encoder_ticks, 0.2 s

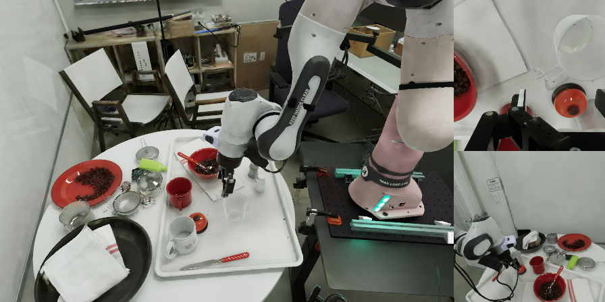R joints -20 18 20 -145 -12 170 -3, 500 27 132, 17 5 -98, -24 97 1, 74. Camera 444 570 778, 6 -74 -67, -100 -8 0
1822,2249,2270,402,1911,3980,2012,74

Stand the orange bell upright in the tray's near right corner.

1828,2326,2287,470,1873,4005,1942,81
